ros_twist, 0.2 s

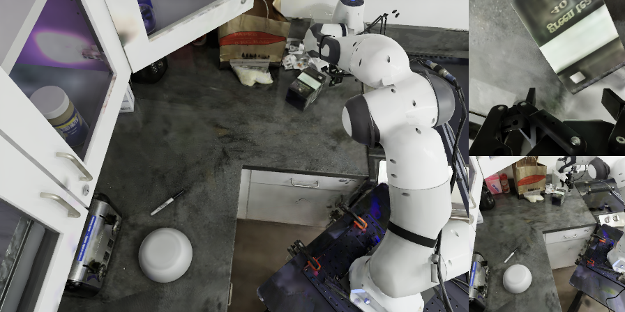R 599 -406 100, -1 0 -100, 92 -39 -1, 87. Camera 151 417 1152, 35 -29 -89, -64 -77 0

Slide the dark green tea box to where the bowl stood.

twist: {linear: {x: 0.001, y: 0.001, z: 0.003}, angular: {x: 0.00, y: 0.00, z: 0.00}}
gripper: {position: 0.088}
